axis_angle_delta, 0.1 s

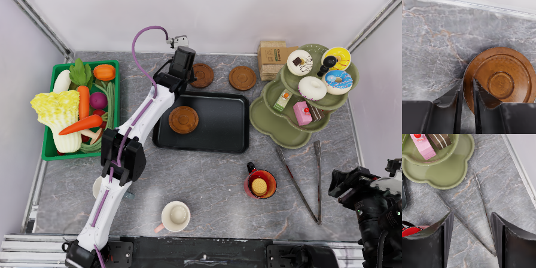R 221 -359 234, 82 -29 -49, -33 -94 0, 51. L 641 65 27, 78 -2 -62, 10 -98 15, 12. Camera 150 2 766, 31 0 -95, 2 -100 0

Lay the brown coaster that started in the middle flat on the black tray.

right rotation: -0.35 -0.93 -0.06 0.1; gripper: 5.0
left position: -0.3 0.1 3.7; rotation: 0.97 -0.22 -0.04 0.7; gripper: 0.0
